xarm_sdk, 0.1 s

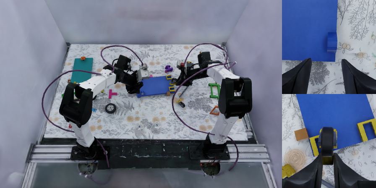R 374 -169 94, 14 82 -55, 98 -18 -1, 13. L 335 57 95, 12 -69 -71, -99 -15 -2, 40. Camera -194 36 937, 50 1 -86, 0 -100 -1
right.set_servo_cartesian([373.9, -168.6, 94.1, -179.0, -56.3, 79.1])
right.set_gripper_position(121)
left.set_servo_cartesian([334.5, 56.7, 95.0, -178.7, -44.4, -82.4])
left.set_gripper_position(365)

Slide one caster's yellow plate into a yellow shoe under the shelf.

right.set_servo_cartesian([376.6, -165.0, 97.7, -179.1, -59.8, 80.6])
right.set_gripper_position(0)
left.set_servo_cartesian([329.7, 55.7, 94.0, -180.5, -44.8, -81.8])
left.set_gripper_position(366)
